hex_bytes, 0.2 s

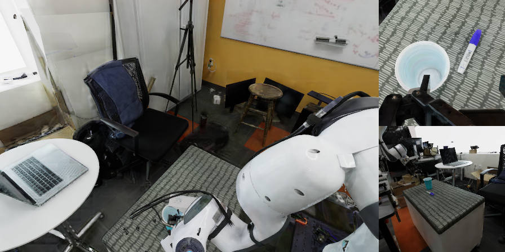R 41 781 381, 2 79 62, 99 5 -9, 88. Camera 951, 4 62 78, 100 -6 0

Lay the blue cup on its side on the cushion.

6E17617D78B49D66EC00B
